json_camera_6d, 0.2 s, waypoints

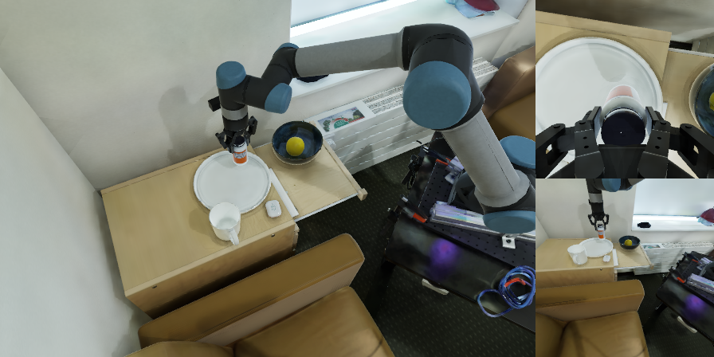R -93 -108 1109, 0 54 84, 84 -46 29, 48. Camera 1042, 0 -55 -84
{"arm": {"position": [-0.093, -0.108, 1.109], "rotation": [-0.548, -0.702, 0.455, 0.836, -0.462, 0.295], "gripper": 0.048}}

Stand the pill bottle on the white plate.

{"arm": {"position": [-0.115, -0.091, 1.127], "rotation": [-0.551, -0.700, 0.455, 0.835, -0.462, 0.299], "gripper": 0.008}}
